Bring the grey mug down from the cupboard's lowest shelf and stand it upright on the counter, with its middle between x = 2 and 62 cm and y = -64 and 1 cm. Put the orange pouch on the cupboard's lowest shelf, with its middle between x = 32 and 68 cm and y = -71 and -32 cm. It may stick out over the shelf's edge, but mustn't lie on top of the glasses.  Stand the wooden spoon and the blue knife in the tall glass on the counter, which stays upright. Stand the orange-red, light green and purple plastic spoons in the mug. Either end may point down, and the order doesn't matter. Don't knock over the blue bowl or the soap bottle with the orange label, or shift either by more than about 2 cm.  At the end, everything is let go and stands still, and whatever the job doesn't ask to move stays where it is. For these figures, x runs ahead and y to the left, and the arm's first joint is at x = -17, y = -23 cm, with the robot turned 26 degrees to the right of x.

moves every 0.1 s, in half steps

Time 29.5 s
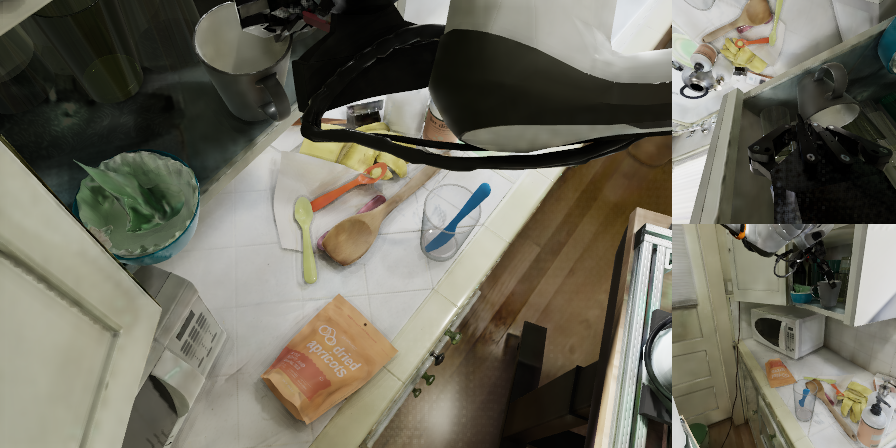C563 R485604359465581546409483462008e622549293

R614474453500512500492
R622486463501516502492
R627494471501520502492
R602496479503516501492
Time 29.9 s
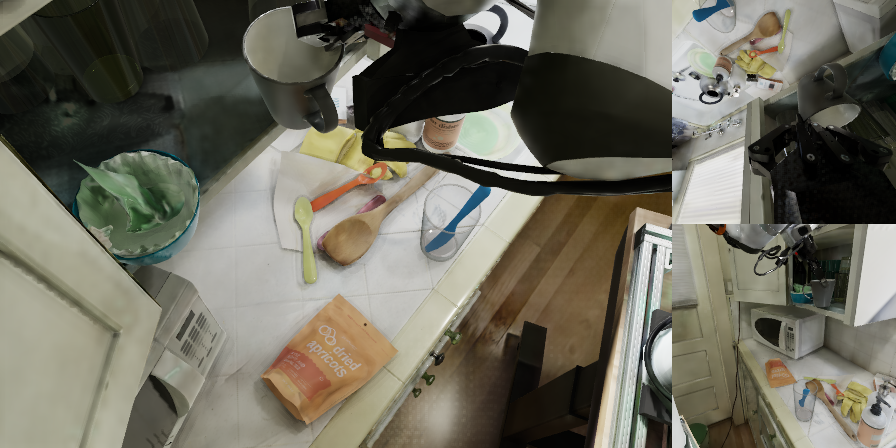C563 R498603354468581548407482468008e634549287

R602504491503518501492
R602512500504522500492
R610520509505526501492
R591514509505522501492
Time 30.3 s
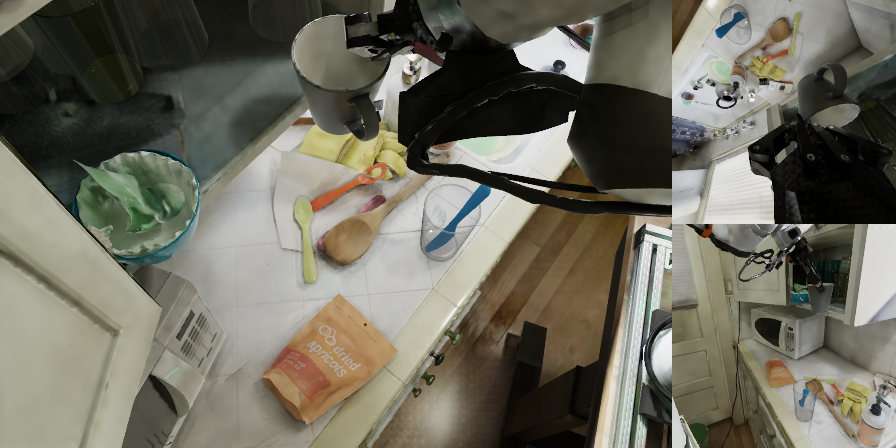C563 R510606354472581552404482477008e642550283

R590518512505522501492
R593524515505522501492
R598532521505526501492
R582524517505520501492
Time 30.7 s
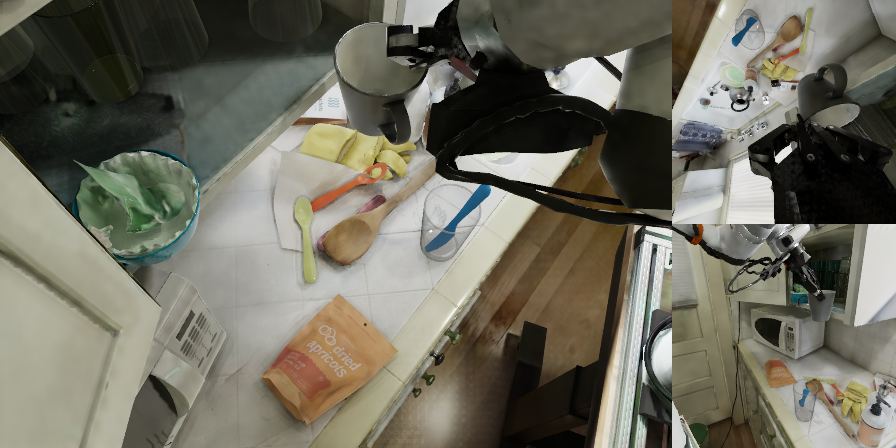C563 R521612356478581555402482487008e647552279

R579528520507522500492
R577532524507522500492
R581540531508524502492
R566530526506520503492
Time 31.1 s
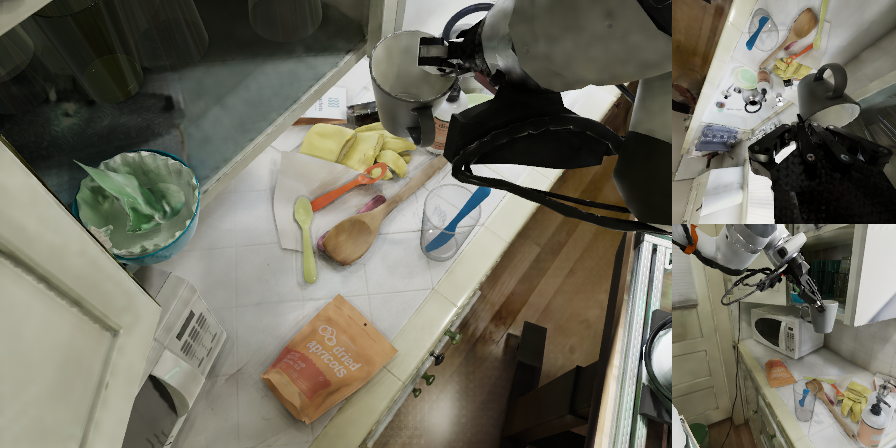C563 R531619360485580558401483498008e650553275

R563532528506520503492
R562536531506520503492
R566544537509522504492
R553534531506518503492
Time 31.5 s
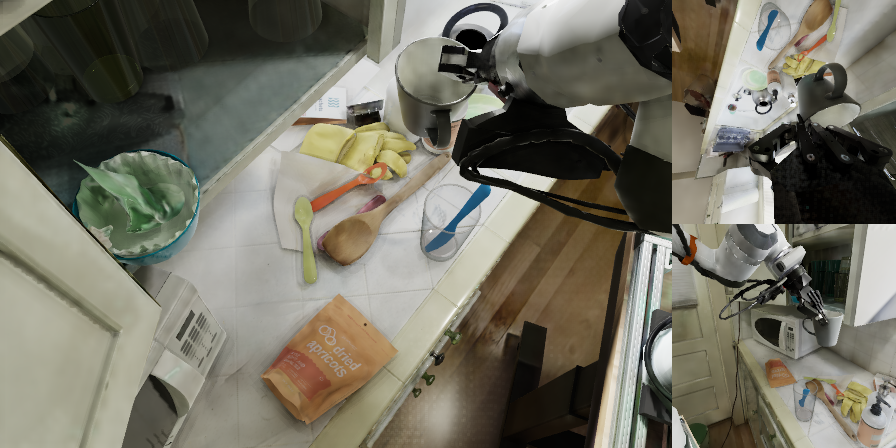C563 R539627364491579560402484508008e650554273

R554536533506518503492
R555538535506520503492
R561546541509522504492
R550534533508518502492
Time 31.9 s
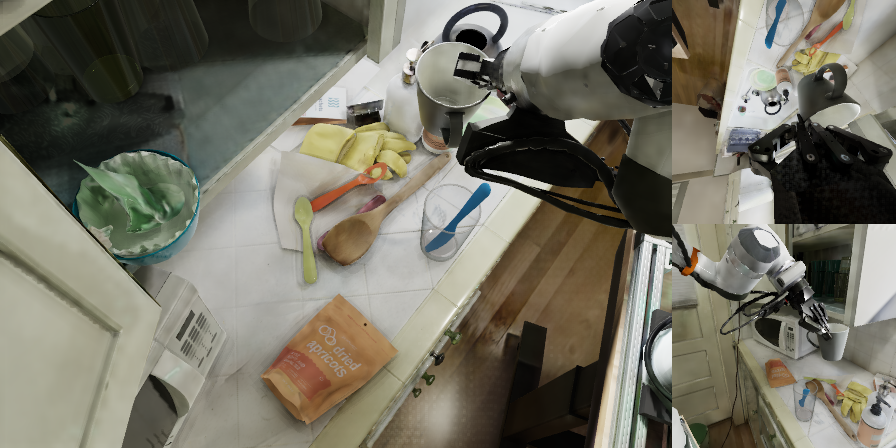C563 R546635368497578562403483517008e648554271

R550540533506518503492
R548546534506520503492
R552556541506522503492
R541544534504518502492
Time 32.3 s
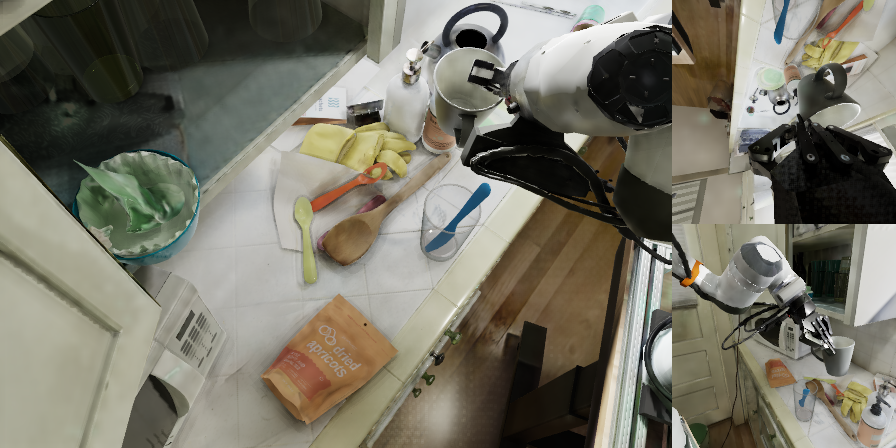C563 R553643373503577564405482526008e645553269

R540550532503518501492
R542554531504518502492
R545564534504522502492
R538552529504518502492
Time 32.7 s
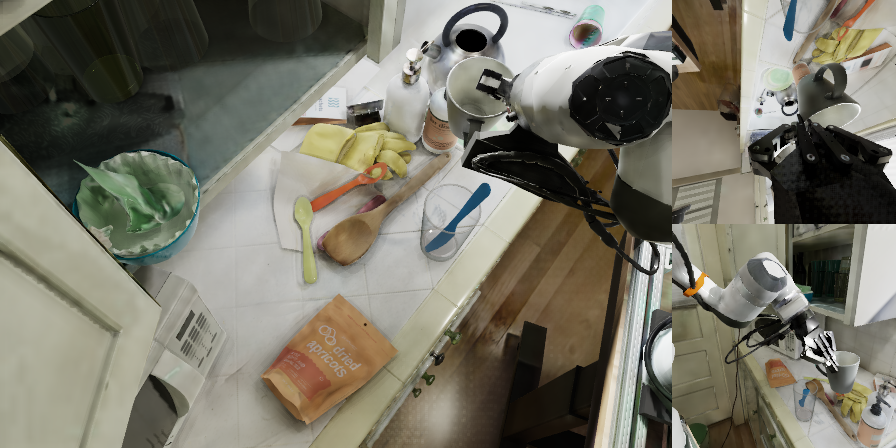C563 R559652376509576564408482535008e639552270

R537558523501518502492
R536562518501518502492
R540572516501520502492
R533556513501516502492
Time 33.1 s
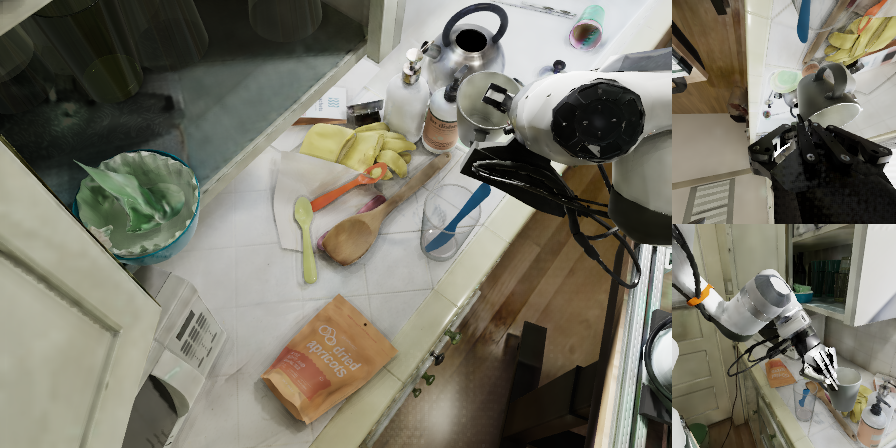C563 R565662377514577563412481543008e633551274

R531562509499516503492
R529566506498516504492
R531574505498518504492
R525562504497514502492
